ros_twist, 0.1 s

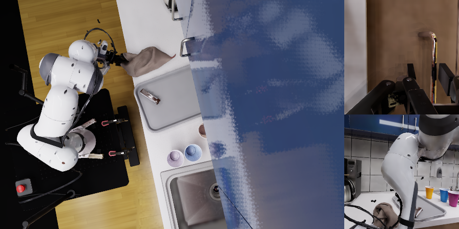R 361 423 80, 82 -30 -49, -51 -1 -86, 34. Camera 515 -38 1362, 2 6 -100, 97 -23 0

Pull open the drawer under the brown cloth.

twist: {linear: {x: -0.003, y: 0.005, z: 0.002}, angular: {x: -0.02, y: -0.02, z: -0.02}}
gripper: {position: 0.000}
